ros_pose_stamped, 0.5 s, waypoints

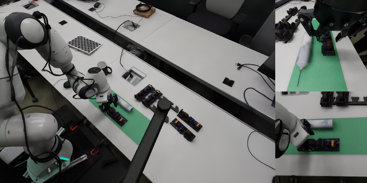R 382 28 53, -1 -22 -98, -100 -1 1, 65. Camera 145 -435 977, 41 39 -82, 69 -73 0
pose: {position: {x: 0.3821, y: 0.0277, z: 0.0530}, orientation: {x: 0.708, y: -0.698, z: 0.074, w: 0.083}}
gripper: {position: 0.0650}

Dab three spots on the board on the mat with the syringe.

pose: {position: {x: 0.4043, y: 0.0306, z: 0.1203}, orientation: {x: 0.713, y: -0.701, z: -0.002, w: 0.001}}
gripper: {position: 0.0746}
